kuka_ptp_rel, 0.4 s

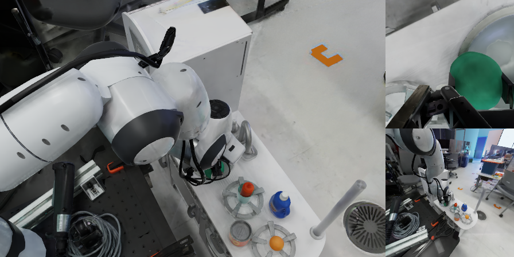R joints 5 72 4 -95 -27 168 52, 569 127 40, 3 -1 -100, 34 94 1, 52. Camera 272 -329 1133, 23 48 -84, 90 -43 0

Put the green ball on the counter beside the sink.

PTP_REL {A1 -1.99, A2 0.39, A3 -0.12, A4 -1.35, A5 -0.83, A6 1.12, A7 -2.37}
GRIP(11.0)
